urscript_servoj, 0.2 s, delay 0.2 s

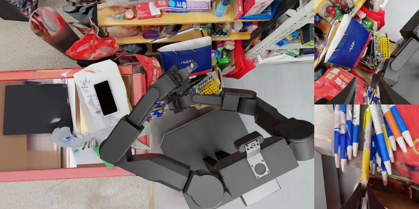R joints -31 2 64 -71 -20 23 54, 355 147 265, 15 46 -87, 99 -15 9, 6. L joints 88 -41 -76 103 95 -17 -68, 421 62 676, 11 -56 -82, -98 -18 -1, 29. Camera 289 255 1654, 7 -4 -100, -43 -90 0
servoj([-0.5330, 0.0278, 1.1199, -1.2440, -0.3576, 0.3939, 0.9374]) # right
rq_move(239) # right
servoj([1.5309, -0.7156, -1.3301, 1.8012, 1.6496, -0.3027, -1.1829]) # left
rq_move(181) # left

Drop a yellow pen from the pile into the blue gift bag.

servoj([-0.5164, 0.1221, 1.0790, -1.4256, -0.4217, 0.4024, 1.0390]) # right
rq_move(251) # right
rq_move(178) # left
